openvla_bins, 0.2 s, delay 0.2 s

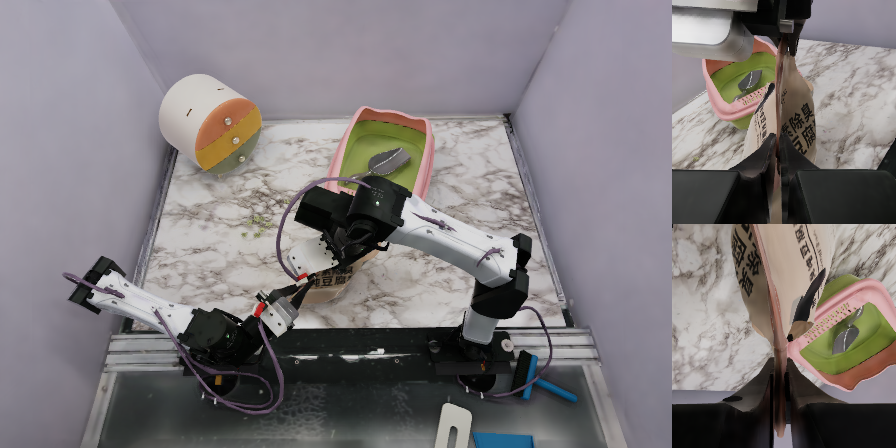R 39 40 753, -15 31 94, -55 -82 18, 8. L -58 119 736, 72 -66 22, 69 71 -12, 5. Camera 951, -2 -49 -87

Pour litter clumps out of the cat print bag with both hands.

128 128 128 128 128 128 0 128 128 128 128 128 128 0
